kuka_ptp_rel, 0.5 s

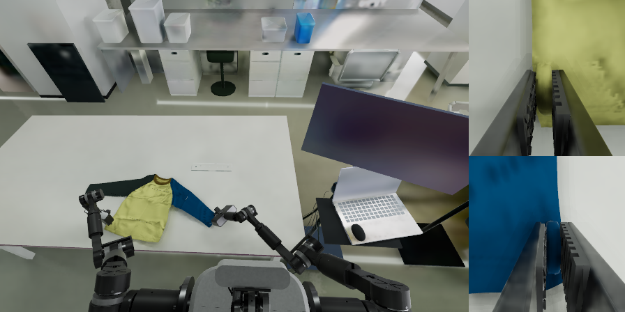R joints -59 109 52 -48 17 44 -14, 548 180 25, 39 53 -75, 77 -64 -4, 9. L joints -118 -62 73 -55 -16 91 47, 472 840 20, 0 0 -100, -31 -95 0, 10. Camera -71 23 1336, 64 4 -77, 4 -100 -1

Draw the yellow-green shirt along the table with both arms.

R: PTP_REL {A1 1.92, A2 3.70, A3 -0.63, A4 7.00, A5 -1.80, A6 -3.80, A7 1.65}
R: GRIP(0.0)
L: PTP_REL {A1 -3.77, A2 3.07, A3 1.99, A4 9.59, A5 -1.86, A6 -5.02, A7 3.36}
L: GRIP(0.0)
